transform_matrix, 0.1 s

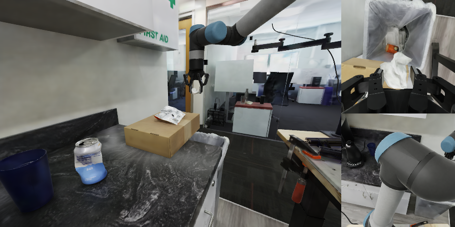R 526 -364 196, 0 -1 -100, -100 9 0, 42. Camera 419 393 287, 31 -91 -28, -95 -31 -3
matrix: -0.086 -0.996 0.002 0.526 -0.996 0.086 -0.005 -0.364 0.005 -0.002 -1.000 0.196; gripper: 0.042

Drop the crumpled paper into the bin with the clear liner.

matrix: -0.261 -0.965 0.000 0.504 -0.965 0.261 0.001 -0.419 -0.001 0.001 -1.000 0.191; gripper: 0.002
